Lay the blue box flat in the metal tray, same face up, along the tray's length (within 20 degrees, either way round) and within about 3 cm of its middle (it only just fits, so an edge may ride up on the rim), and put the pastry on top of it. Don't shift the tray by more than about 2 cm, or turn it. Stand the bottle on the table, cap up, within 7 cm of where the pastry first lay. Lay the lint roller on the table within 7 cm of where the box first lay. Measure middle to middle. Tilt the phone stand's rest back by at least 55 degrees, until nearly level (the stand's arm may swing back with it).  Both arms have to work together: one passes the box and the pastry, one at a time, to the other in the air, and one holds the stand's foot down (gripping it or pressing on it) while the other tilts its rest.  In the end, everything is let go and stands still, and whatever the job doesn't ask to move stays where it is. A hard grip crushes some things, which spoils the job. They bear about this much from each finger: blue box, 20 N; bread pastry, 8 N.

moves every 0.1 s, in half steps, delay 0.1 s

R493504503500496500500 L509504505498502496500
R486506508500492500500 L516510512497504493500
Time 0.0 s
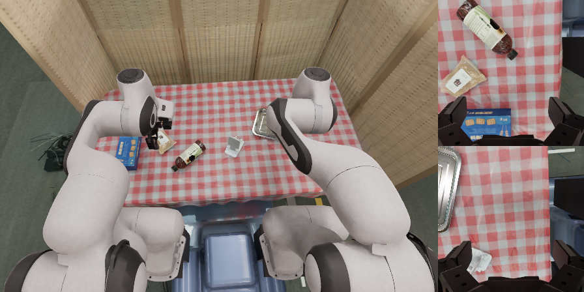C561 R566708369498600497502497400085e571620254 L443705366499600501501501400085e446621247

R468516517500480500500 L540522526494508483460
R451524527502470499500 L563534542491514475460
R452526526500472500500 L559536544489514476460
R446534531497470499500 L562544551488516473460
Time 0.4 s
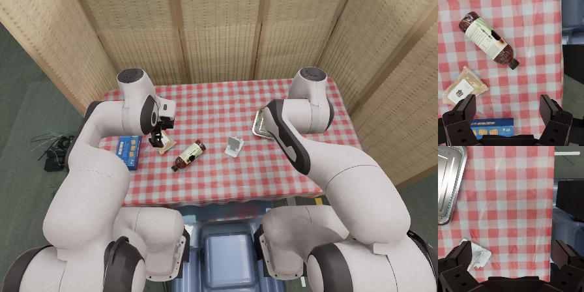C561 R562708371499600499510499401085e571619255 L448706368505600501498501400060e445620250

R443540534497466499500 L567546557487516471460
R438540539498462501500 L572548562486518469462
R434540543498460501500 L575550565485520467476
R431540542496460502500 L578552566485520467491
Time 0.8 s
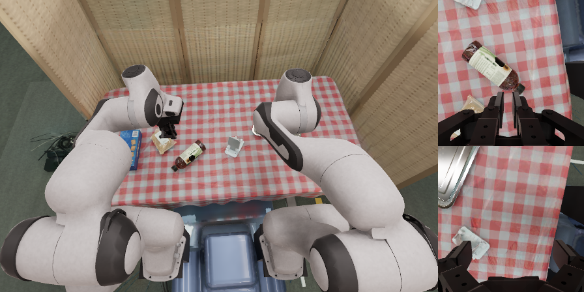C561 R555712375500600500526500403085e572617260 L458712374519598496490497401007e442615262

R429540543496460502500 L578552566485520467500
R429540543496460502500 L576554567485518467500
R430540544496460502500 L577554569485518467500
R429540543496460502500 L576552567486520469498
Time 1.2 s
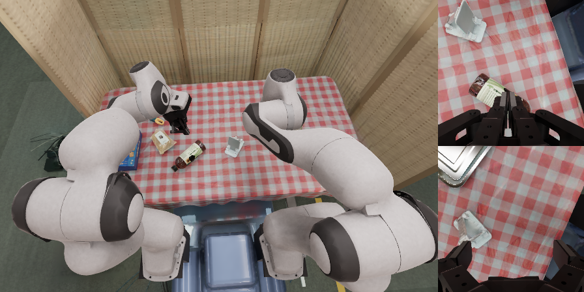C561 R546716379501600501544500410085e572615269 L469718382535593487480494402002e442613279

R431544542496460502500 L575554565486520469498
R431548542496460502500 L576554562485520467498
R433550541496460502500 L573554561485520467498
R437556539497460499500 L570562558485520467498
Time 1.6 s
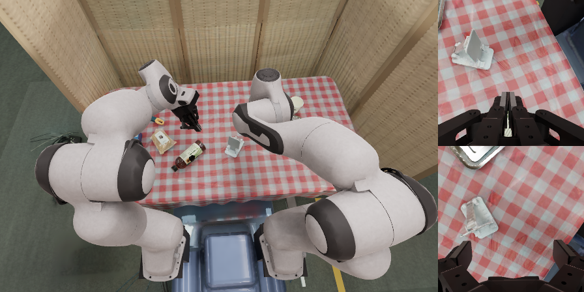C561 R537721384501600501561500421085e571613278 L481724390548585479471493405002e445614297

R438560537497460499500 L566568558486520469498
R441562535497460499500 L564570555486520469498
R444562536497460499500 L563576553486520469498
R448562536499462498500 L562578551487520466498
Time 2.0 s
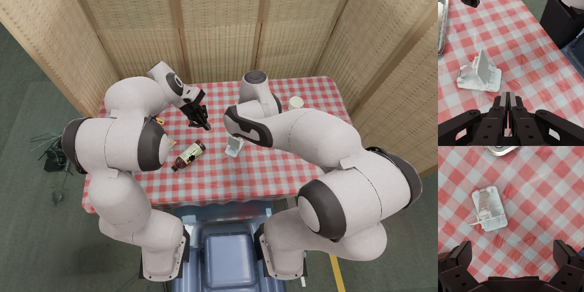C561 R529728388500600501575501434085e567612288 L490732396558576470461493408002e448619315

R450560535499462498500 L562582551487520466498
R457554532499466498500 L562582551487520466498
R464546527499472498500 L557578549487518466498
R474538525499478498500 L549570546491516469498
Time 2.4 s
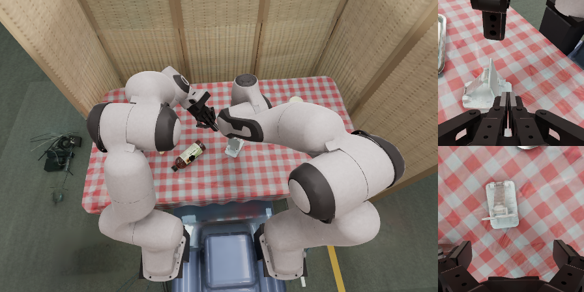C561 R522735392499600501585501447085e564613297 L499743401565564460452494413002e452629331

R479530521501482497500 L540558541492514473498
R486522517500486496500 L533544535494512476498
R490518513500490496500 L528532529493508479498
R493514510501492497500 L525524526494506483498
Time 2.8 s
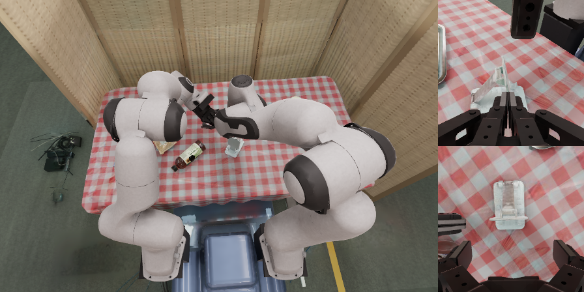C561 R519737393499600501588501453085e563614301 L504752406569555453445496416002e453640344

R495514509501492497500 L521520521495506485498
R495514509501492497500 L517518519496504486498
R495514509499494498500 L516518517496504486498
R494514507 L515516513496504486498
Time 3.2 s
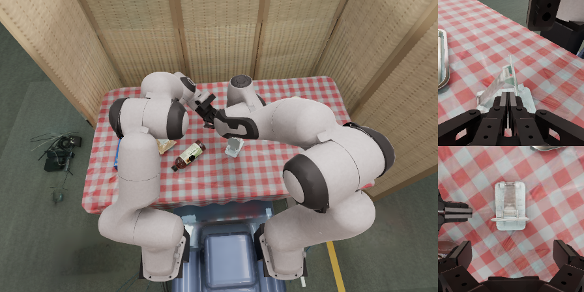C561 R519738394500600502589501454085e562614302 L507754408570551450443497418002e453645348

R496510506 L515516513496504486498
R498506505 L515516513496502486498
L512512512497502488498
L509510509498500490498
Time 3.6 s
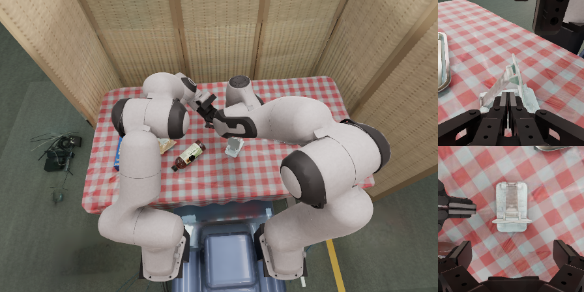C561 R518740395500600501590500456085e561614304 L508756409570548448441498419002e453648350

R502496499 L507506506499500492498
R502496499 L504504505499500492498
R503496497 L504502505499500494498
R503498497 L504502505499500494498
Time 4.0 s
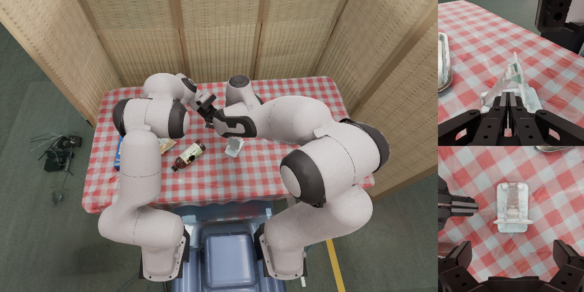C561 R518740395500600501590500456085e561614304 L508757409571548448441499419002e453650351

R503498497 L504502505
R503498497 L503504503
R503498497 L503504501
R503498497
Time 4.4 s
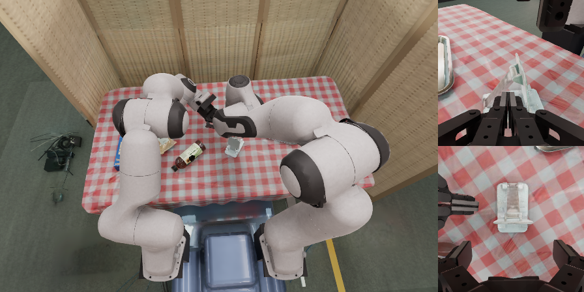C561 R518740395500600501590500456085e561614304 L509757410572546448441500419002e452651352

R503498497
R503498497
R503498497
R503498497
R503498497
R503498497
R503498497
R503498497
R503498497
R501496497
R502496499
hold
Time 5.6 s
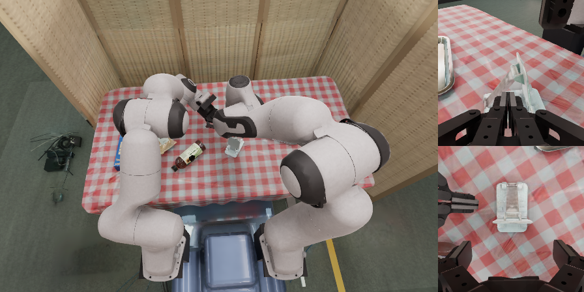C561 R518740395500600501590500456085e561614304 L509757410572545448441500419002e452651352

hold
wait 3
R500510500 L503502497
R500518500 L506506495
R501542502 L517518490
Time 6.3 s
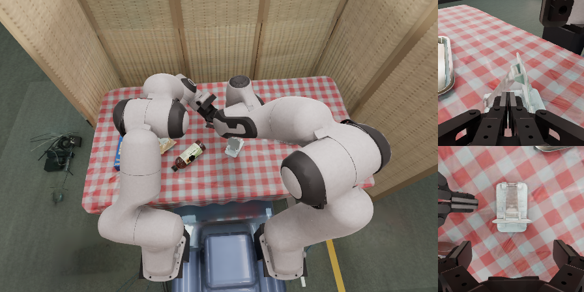C561 R518739394500600501590500456085e561614304 L509757410572545448441500419002e452651352

R501566506 L527530486
R499590512 L540544482
R498610516 L546556481
R497612519 L545562484
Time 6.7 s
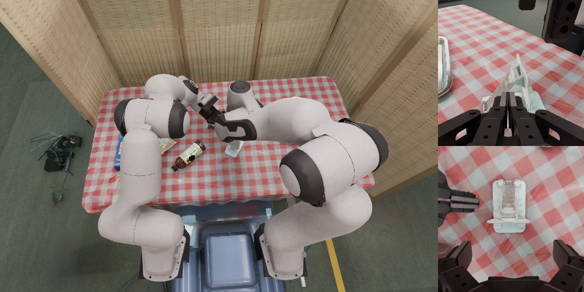C561 R519745393500600501590501456085e561615306 L512759408572545447441500419002e453652352

R496606520 L540566486
R494588520 L528562494
R494572520 L517558499
R492558521 L511554504
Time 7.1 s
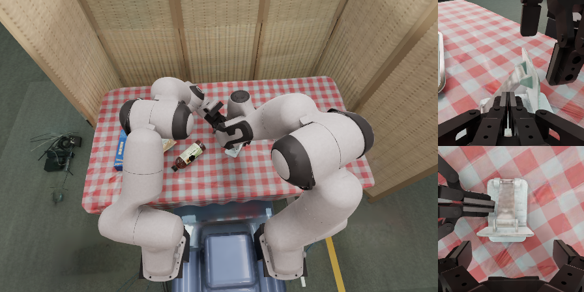C561 R520758393500600501590500457085e558617314 L517766405571545447441499419002e455654354

R492552521 L508552507
R492550521 L509550509
R492550521 L509552509
R492548521 L509552509
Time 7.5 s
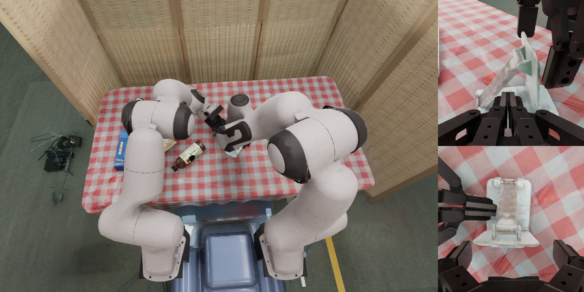C561 R520763393500600501590500457085e557619318 L517771404571546447441498419002e456657355

R491546519 L509554509
R491538519 L508552507
R489532520 L504550505
R490526522 L505544506
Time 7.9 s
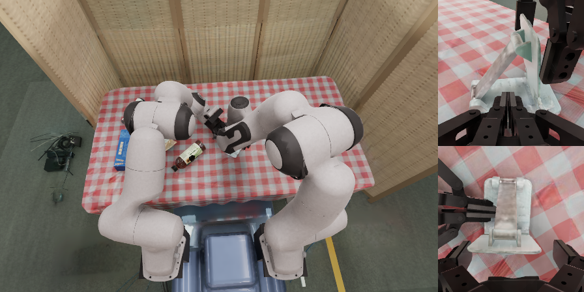C561 R520766393500600500590500457085e556620321 L517775403571545447441498419002e456659356

R490524522 L503540507
R490524522502504499460 L503540507
R490524522502504499460 L503540507
R490524517502504499460 L503540507
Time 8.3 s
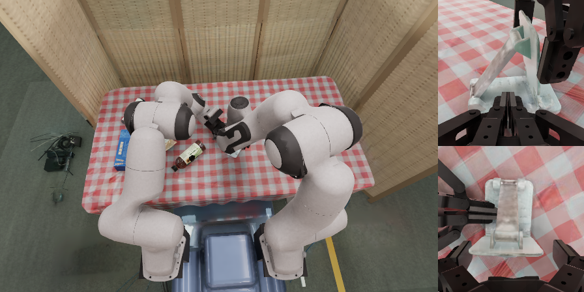C561 R520766394500600501590500456077e556621321 L517776403572545447441499419002e456659356

R492520512500502500460 L503540507
R497514503499502498460e495508513 L502540505
R497514503499502498460 L502540504
R497514503499502498460 L502540504
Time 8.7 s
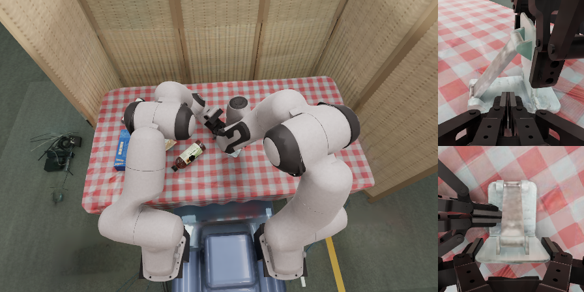C561 R519767395501600502590500456060e555621323 L517776403572545447441499419002e456660356

R497514503 L502540504
R497514503 L502540504
R497514503 L502540504
R497514503 L502540504
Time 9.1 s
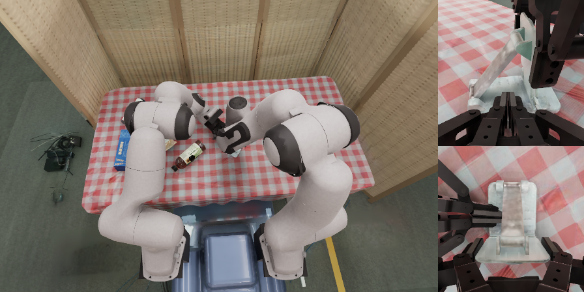C561 R519767395501600502590500456060e555621323 L517776403572545447441499419002e456660356

R497514503 L502540504
R496514502 L502538504
R496512502495500502490 L502538504
R496512500491502504490 L502538504
R495510498480500509490 L502538504
R493508494471500513490 L502540504
R494506492461500520490 L502540504
R493504490455500522490 L502540504
R493502490451500527490 L502540504
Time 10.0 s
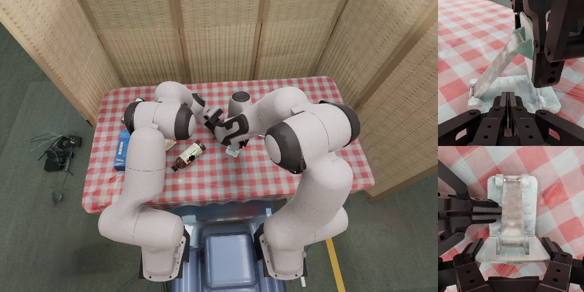C561 R519766394496599490589499455060e556622325 L517776403572545447441499419002e456660356

R492500488449500527490 L502540504
R492498488447500528490 L502540504
R492498488445500529490 L502540504
R490496487446500531490 L500540504
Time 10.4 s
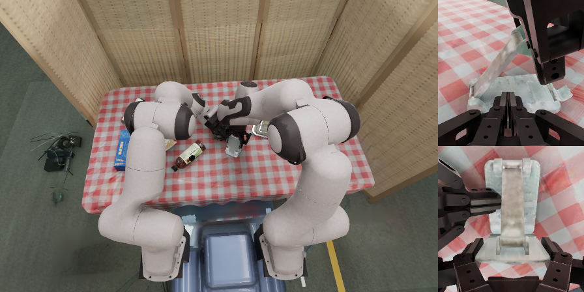C561 R518765393485593468589498455060e559626332 L518776403572545447441500419002e456660356

R490496487446500531490 L499540503
R488494488447500533490 L497540503
R488494488447500533490 L497540503
R489492490445500533490 L497540503
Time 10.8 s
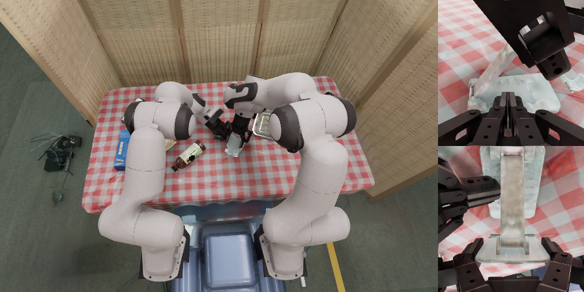C561 R518763392475580446589498455060e562633341 L518776403572545447441500419002e456660356

R489490490445500533490 L497540503
R490488491445500533490 L497540503
R490488491445500533490 L497540503
R490486493447500533490 L497540503
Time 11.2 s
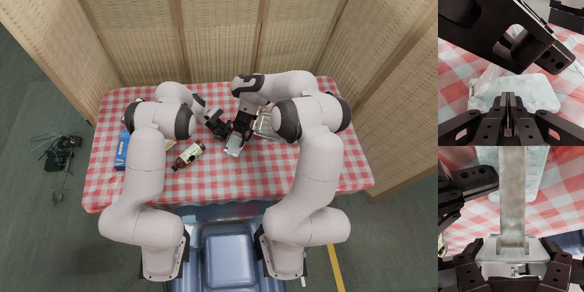C561 R518761392466561428589498455060e566643352 L518776403572544447441500419002e456660356

R490486493449500532490 L495540504
R490488493458500528490 L495540504
R490490493464500523490 L495540504
R489492494476500515490 L495540504
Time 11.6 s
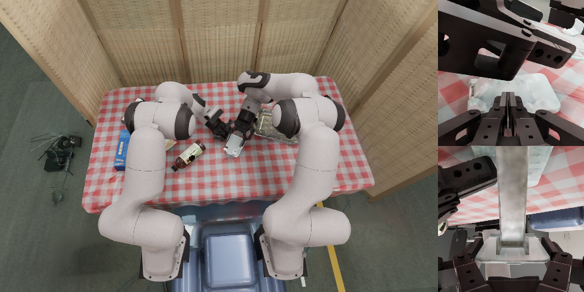C561 R518759392459539417589499455060e569655360 L518776403572544447441500419002e456660356

R489496494485500511490 L495540504
R489496494490500507490 L495540504
R487498495494500505490 L495540504
R487498495494500505490 L495540504
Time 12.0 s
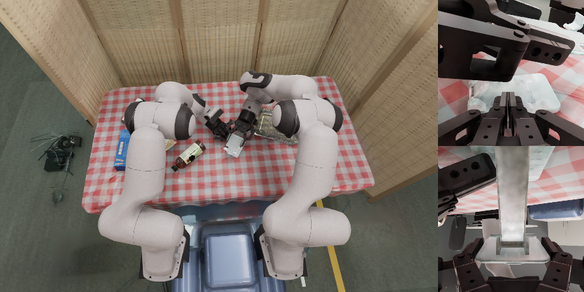C561 R519759392458532415590499456060e570660362 L518776403572544447441500419002e456660356

R487498495494500505490 L495540504
R487498495494500505490 L495540504
R486498493495502504490 L495540504
R486498493495502504490 L495540504
R486498493495502504490 L495540504
R486498493495502504525 L495540504
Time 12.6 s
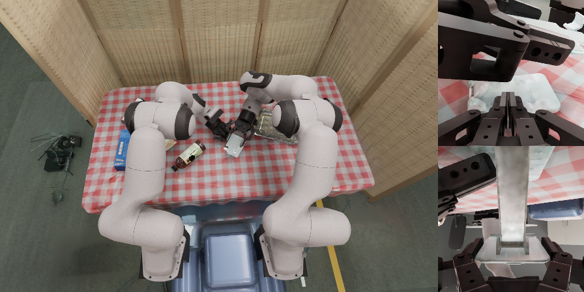C561 R519759392458532415590499456060e570660362 L518776403572544447441500419002e456660356

R486498493495502504525 L495540504
R486498493495502504525 L495540504
R487498495495500504520 L495540504
R487492499498500505506 L495540504
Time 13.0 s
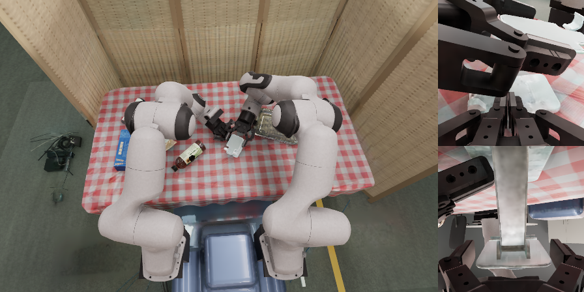C561 R519760391458530414590498456082e570661363 L518776403572544447441500419002e456660356

R488484503 L495540504
R490478507 L495540504
R493480508 L495540504
R497482503 L495540504
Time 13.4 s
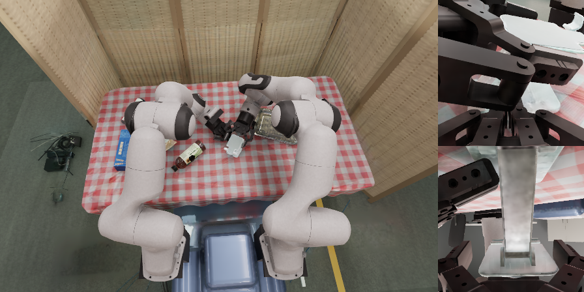C561 R517761391458530414590499456085e570662363 L518776403572544447441500419002e456660356

R502486499 L495540504
R503490497 L495540504
R504492494 L495540504
R502488495 L495532504
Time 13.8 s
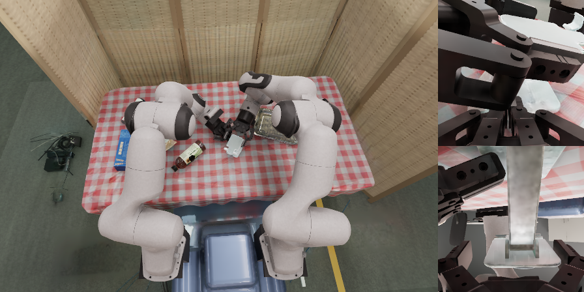C561 R517759392457529414590500455085e570662363 L518776403572544447441500419002e456660356

R500484496 L495524504
R500462496 L487502510
R499442494 L478480519
R499414494 L455452531
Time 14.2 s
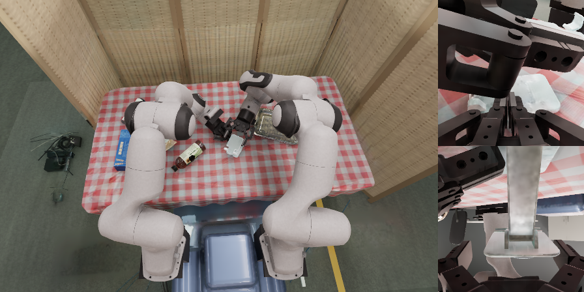C561 R517756392457528414590500456085e571660362 L518776403573544447441500419002e456660356

R501392493 L434426543502500505498
R502388490 L415396540504498514540
R503392488 L405378534504494524540
R502416486 L414378514505490531540
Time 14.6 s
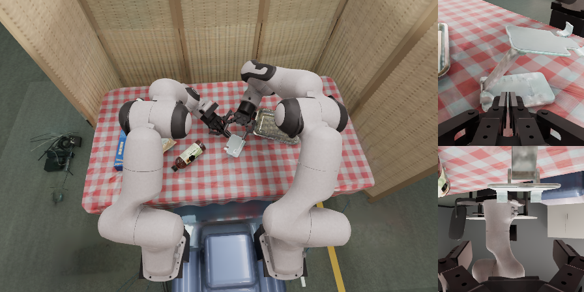C561 R517741393458528414590501456085e571653359 L511768410573546450443502418010e453656355

R501436487 L427384493504488533540
R501452487 L437394476504488533540
R499472487 L454428470501490528540
R499478487 L444446468503490531533
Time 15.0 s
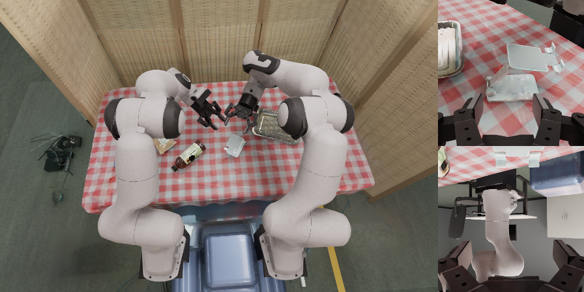C561 R517730393458529414590501456085e571647355 L501751414570556457449498414059e450643346

R498480490 L432456467504488533521
R498478490 L427462469505486535509
R499482492 L414468469507486534500
R499486492 L406476466507484534500
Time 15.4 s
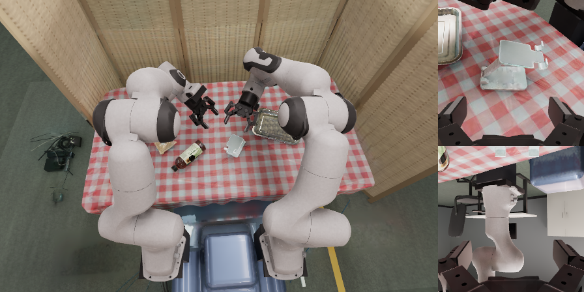C561 R517726392458529414590501456085e571645354 L492744412565566463455495411085e449634338

R499492492 L398484463507484536500
R499496492 L424490466504488529500
R499498492 L424492466503488527500
R499500492 L420496468504488529500
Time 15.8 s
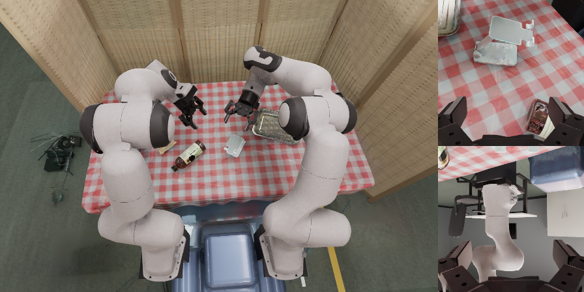C561 R517725392458529414590501456085e571644353 L479742410559575470462493408085e447627330

R499500492 L407498469506486532500
R499500494 L423496471503488527500
L423492469503488527500
L417492467504488529500
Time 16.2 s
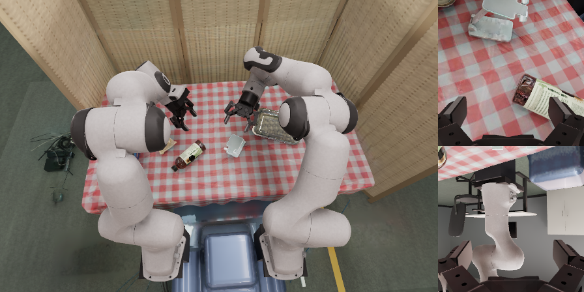C561 R517725391458528414590500456085e572644353 L468743408552582476468492406085e446624325

L406494467505486531500
R497504503 L423492471504488524500
R497504503 L421490470504486524500
R499504503 L414492470505486526500
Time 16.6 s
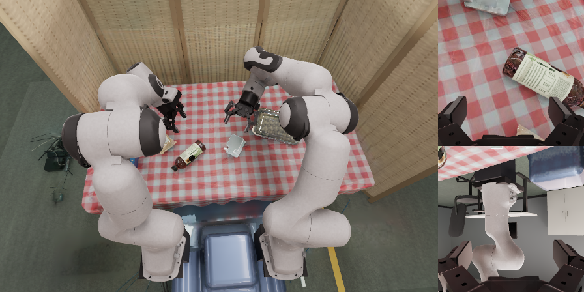C561 R517725391458529414590500456085e572643352 L456744406544588481475491404085e444621320

L405492470507484530500
L422492472504486524500
L421492470504486524500
L414496470505486526500
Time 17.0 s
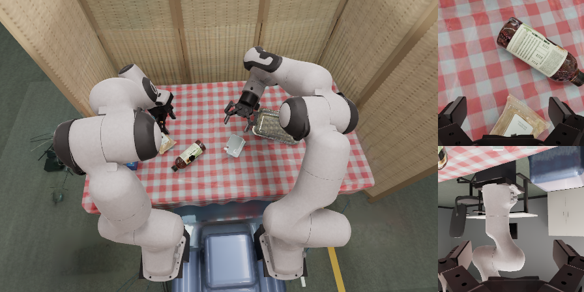C561 R517725391458529414590500456085e572643352 L444744404534593486482492402085e443619315

L404498471507484530500
L422498473506486524500
L422500472506486524500
L417504471507486525500
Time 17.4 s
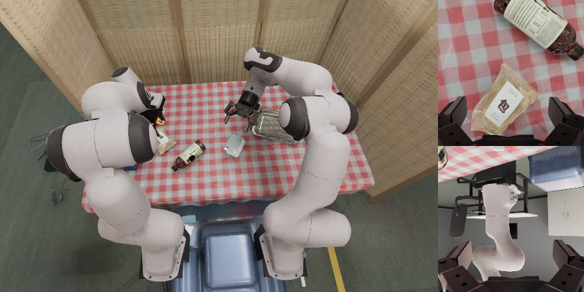C561 R517725391458529414590500456085e572643352 L432745402524597491488494401085e441618312

L411508472508484527500
L427506474505486522500
L434504475505488520500
L442504478504488518500
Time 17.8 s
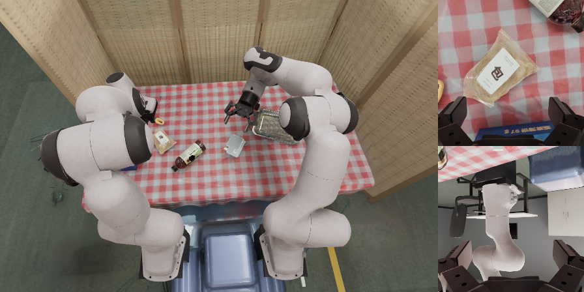C561 R517725391458529414590500456085e572643352 L420748400514599495495496400085e440617310

L445502481506488517500
L452502482505490515500
L460500483504492514500
L467498484503492512500
